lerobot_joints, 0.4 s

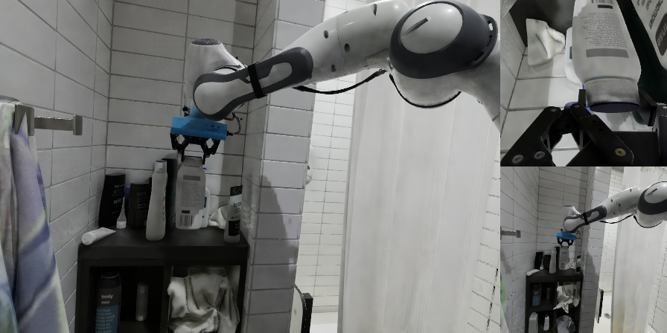R joints 8 31 18 -75 -38 127 61, 788 230 233, 53 -18 -83, 38 92 5, 56. Camera -13 529 289, 84 -53 -7, -52 -85 9
{"j1.pos": 7.8, "j2.pos": 31.4, "j3.pos": 18.2, "j4.pos": -74.8, "j5.pos": -37.6, "j6.pos": 126.7, "j7.pos": 61.2, "grip.pos": 66}

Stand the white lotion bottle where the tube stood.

{"j1.pos": 6.7, "j2.pos": 24.4, "j3.pos": 19.6, "j4.pos": -83.1, "j5.pos": -36.3, "j6.pos": 127.8, "j7.pos": 61.7, "grip.pos": 19}
